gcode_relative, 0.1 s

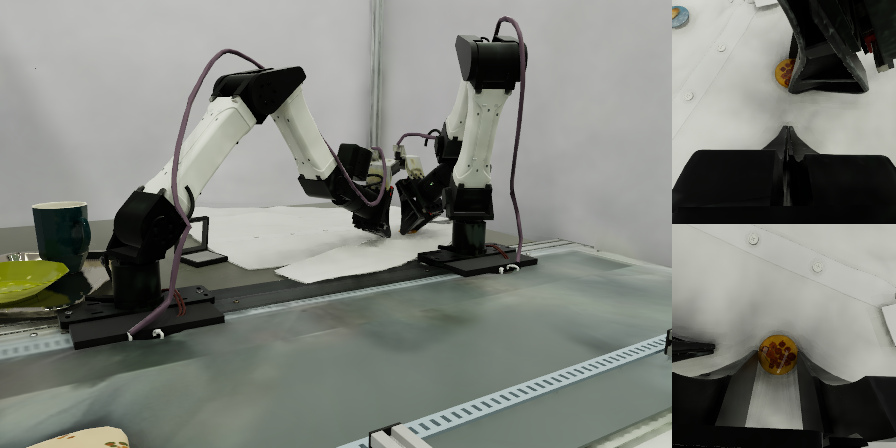R 241 -350 23, 72 25 -65, 33 -94 0, 43. L 222 -272 21, 33 -86 -38, -93 -36 0, 0. Camera -767 438 273, 85 -50 -19, -50 -86 1

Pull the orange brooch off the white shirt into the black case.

T1 G91 G1 X0.0 Y0.0 Z3.9 A0.0 B0.0 C0.0 S30.1
